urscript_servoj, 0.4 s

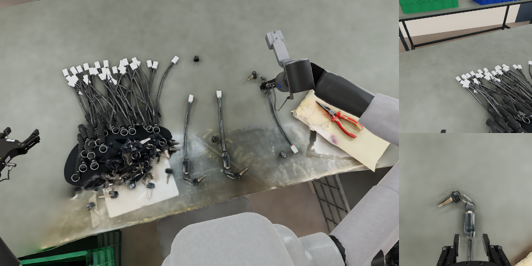R joints 95 61 -107 -98 140 41 -54, 487 -296 65, 32 -4 -95, -5 -100 2, 37. L joints 2 50 -33 -104 -16 58 -59, 467 441 201, 76 -28 -59, -35 -94 0, 70. Camera 119 39 997, 28 -7 -96, -25 -97 0
servoj([1.6530, 1.0711, -1.8599, -1.7046, 2.4497, 0.7104, -0.9488]) # right
rq_move(122) # right
servoj([0.0279, 0.8732, -0.5778, -1.8140, -0.2762, 1.0180, -1.0231]) # left
rq_move(0) # left

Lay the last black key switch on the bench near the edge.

servoj([1.6200, 0.9973, -1.8675, -1.5655, 2.4660, 0.7730, -0.8928]) # right
rq_move(121) # right
